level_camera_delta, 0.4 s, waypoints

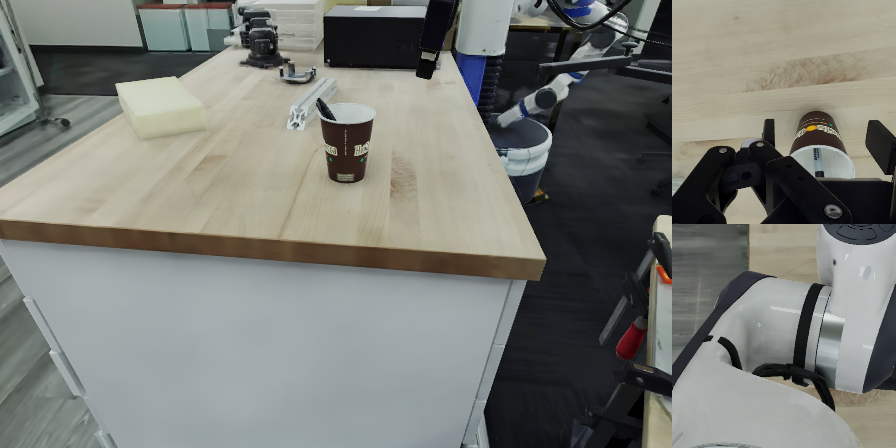R 127 140 604, -12 98 15, -30 11 -95, 69. Camera 324, 0 56 83, 100 0 0

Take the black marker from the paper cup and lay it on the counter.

R432497504498488516488
